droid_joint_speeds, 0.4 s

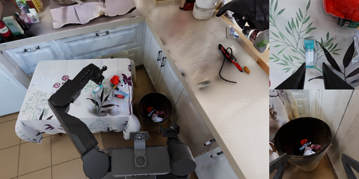R joints 31 6 -5 -134 -8 1 33, 286 -231 -77, 94 2 -34, 3 -100 1, 99. L joints 105 -35 -116 64 106 -15 -78, 567 274 73, 3 -2 -100, -62 -79 0, 30. Camera -103 35 1054, 52 -2 -85, -3 -100 1

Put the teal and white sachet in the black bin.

[0.00, 0.00, 0.00, 0.00, 0.00, 0.00, 0.00, 0.01, -0.12, 0.00, -0.04, 0.01, -0.05, 0.01, 0.13, 0.52]
